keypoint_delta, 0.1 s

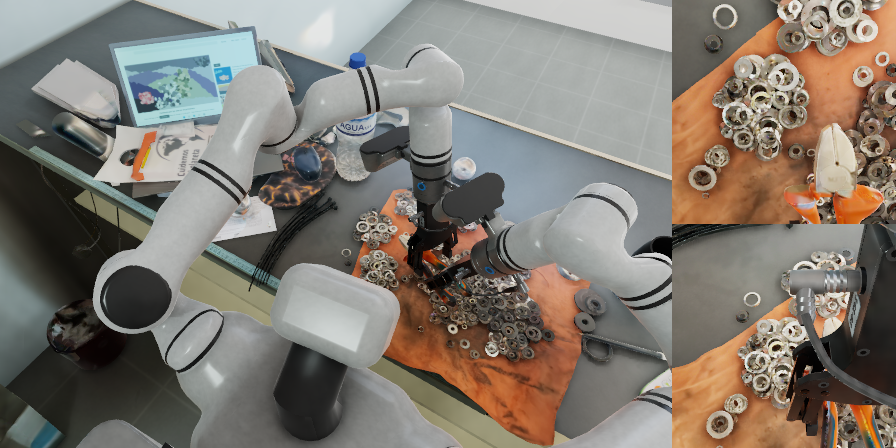R 177 631 380, -23 91 35, 83 0 55, 45. L 165 629 412, 15 96 -22, 84 0 55, 61. Camera 711, 0 79 61, 100 1 0

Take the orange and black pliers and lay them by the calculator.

R501499502539500526463500476 L500500498501501504493500499
